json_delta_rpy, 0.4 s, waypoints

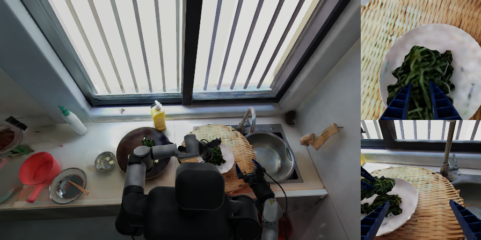R 313 -355 149, 93 24 -28, 25 -97 -1, 102. L 401 -164 94, 25 -51 -83, -89 -45 0, 30. Camera -99 30 1244, 55 1 -84, 2 -100 1

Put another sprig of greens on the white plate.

{"right": {"position": {"x": -0.1, "y": 0.0, "z": -0.2}, "rotation": {"roll": -0.1, "pitch": 0.0, "yaw": 0.1}}, "left": {"position": {"x": 0.7, "y": -9.7, "z": -51.5}, "rotation": {"roll": 0.5, "pitch": 0.4, "yaw": 0.3}, "grip": 0.23}}
